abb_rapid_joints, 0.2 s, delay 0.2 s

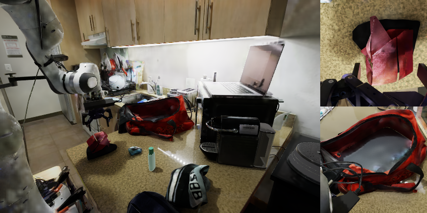R joints 14 1 24 -147 -2 147 -39, 353 277 139, 0 -1 -100, -98 18 0, 88. Camera 93 -515 530, 63 70 -33, 74 -67 -2
MoveAbsJ [14.0,1.2,23.9,-146.8,-2.2,147.3,-39.3], vmax, fine, tool0;
g_MoveTo 88.3;

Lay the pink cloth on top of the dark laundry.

MoveAbsJ [14.9,-10.9,23.2,-144.6,6.2,134.1,-46.7], vmax, fine, tool0;
g_MoveTo 88.6;
